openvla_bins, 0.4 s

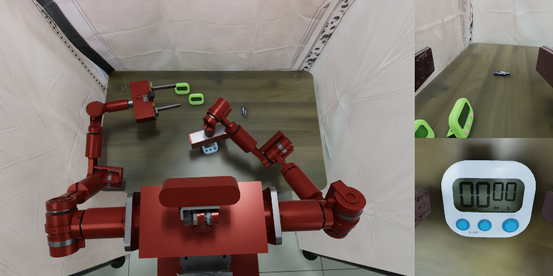R 10 32 1223, 0 30 95, 95 -29 9, 88. L -131 -171 1110, 97 -19 16, 23 93 -29, 82. Camera 1202, -1 -30 -95

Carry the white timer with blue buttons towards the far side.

128 129 131 128 128 128 239 128 128 128 128 128 128 222
